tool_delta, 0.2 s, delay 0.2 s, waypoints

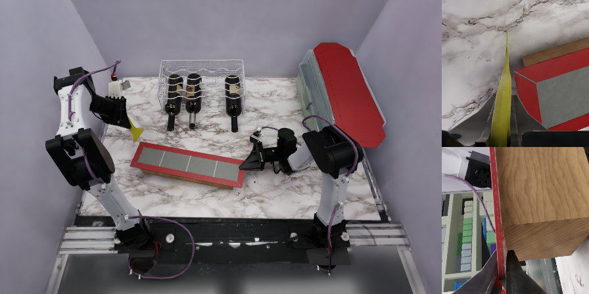R 82 784 358, -99 9 -8, 9 100 -2, 5. L -347 696 489, 43 85 32, 88 -31 -36, 7. Camera 852, 0 87 49, 100 0 0

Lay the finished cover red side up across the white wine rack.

R500500500500501500495 L477479417519502512493
